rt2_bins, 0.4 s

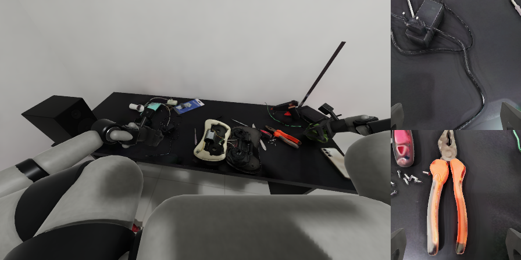R 529 -510 120, 53 42 -74, 62 -79 0, 76. L 480 252 135, 61 -28 -74, -42 -91 0, 75. Base. Camera 64 59 591, 70 0 -71, 0 -100 0

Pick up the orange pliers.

0 130 136 110 129 129 131 35 128 128 128 128 128 128 40 128 128 128
